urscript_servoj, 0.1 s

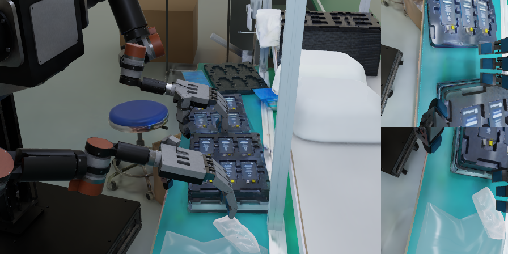R joints 145 -78 5 60 -29 -27 -81, 630 -199 79, -22 0 -98, -96 19 21, 129, tips -102 -36 149, -151 -183 137, -128 -210 131, -100 -228 128. L joints -117 -103 -32 77 59 -81 108, 559 155 76, -11 0 -99, 68 73 -8, 91, tips -102 48 144, -126 158 144, -98 175 142, -66 183 139. Torso joints 510. Base. Camera 980 -1249 872, -27 84 -47, 95 31 0
servoj([2.5239, -1.3582, 0.0888, 1.0465, -0.4986, -0.4647, -1.4191]) # right
rq_move(23) # right
set_thumb([-0.102, -0.036, 0.149]) # right
set_index([-0.151, -0.183, 0.137]) # right
set_middle([-0.128, -0.210, 0.131]) # right
set_ring([-0.100, -0.228, 0.128]) # right
servoj([-2.0495, -1.8054, -0.5562, 1.3391, 1.0215, -1.4063, 1.8892]) # left
rq_move(95) # left
set_thumb([-0.102, 0.048, 0.144]) # left
set_index([-0.126, 0.158, 0.144]) # left
set_middle([-0.098, 0.175, 0.142]) # left
set_ring([-0.066, 0.183, 0.139]) # left
set_torso([0.510])
set_base([0.000, 0.000, 0.0000])

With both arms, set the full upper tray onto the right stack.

servoj([2.5294, -1.3715, 0.0817, 1.0155, -0.4890, -0.4513, -1.4097]) # right
rq_move(17) # right
set_thumb([-0.102, -0.035, 0.149]) # right
set_index([-0.151, -0.184, 0.137]) # right
set_ring([-0.099, -0.228, 0.128]) # right
servoj([-2.0694, -1.8068, -0.5444, 1.3068, 1.0084, -1.4017, 1.8608]) # left
set_thumb([-0.102, 0.049, 0.144]) # left
set_index([-0.127, 0.158, 0.144]) # left
set_base([0.000, 0.000, -0.0004])
